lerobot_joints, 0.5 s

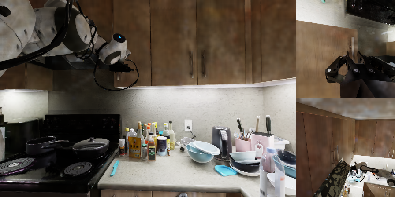R joints 22 31 -6 -59 48 153 -47, 849 303 702, 75 56 -34, -60 80 1, 39. Camera 11 -293 484, 92 38 0, 38 -92 -1
{"j1.pos": 21.8, "j2.pos": 31.0, "j3.pos": -6.2, "j4.pos": -59.2, "j5.pos": 48.1, "j6.pos": 152.6, "j7.pos": -47.2, "grip.pos": 44}

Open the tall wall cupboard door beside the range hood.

{"j1.pos": 23.0, "j2.pos": 34.1, "j3.pos": -8.1, "j4.pos": -54.1, "j5.pos": 45.2, "j6.pos": 151.4, "j7.pos": -43.0, "grip.pos": 0}
